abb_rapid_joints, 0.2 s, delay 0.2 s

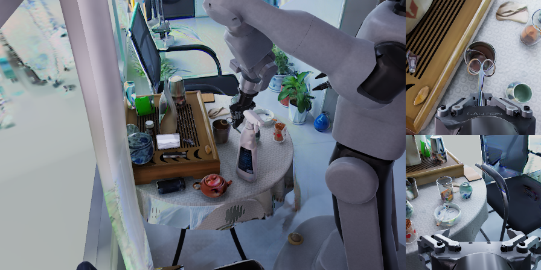R joints -108 80 72 135 13 -33 -46, 296 -322 150, 77 23 -59, 28 -96 -1, 101. L joints 121 69 -70 -115 -157 9 -39, 421 59 114, 26 -8 -96, -33 -94 -1, 10. Camera -102 963 867, 47 -64 -61, -81 -59 -1
T_ROB_R: MoveAbsJ [-108.1,79.9,72.2,134.8,13.0,-33.0,-46.2], vmax, fine, tool0;
T_ROB_R: g_MoveTo 101.0;
T_ROB_L: MoveAbsJ [121.4,69.1,-70.0,-115.0,-157.5,8.9,-39.1], vmax, fine, tool0;
T_ROB_L: g_MoveTo 9.9;

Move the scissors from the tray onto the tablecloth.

T_ROB_L: MoveAbsJ [131.3,67.4,-74.6,-120.0,-158.1,-5.2,-49.5], vmax, fine, tool0;
T_ROB_L: g_MoveTo 0.0;
